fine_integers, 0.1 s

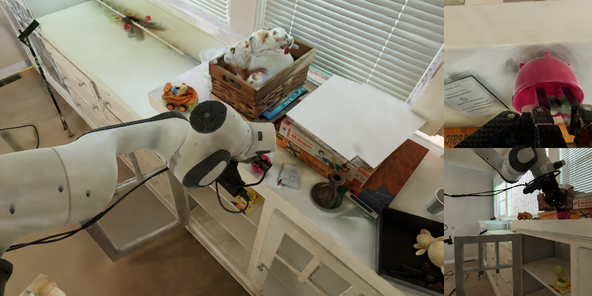R 676 -200 427, 51 -14 -85, 28 96 1, 16. Camera 204 -373 1081, 54 34 -77, 53 -85 0
67642,-19993,42732,3699,25559,-943,1575

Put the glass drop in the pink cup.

67641,-20377,42606,3622,25559,-963,49
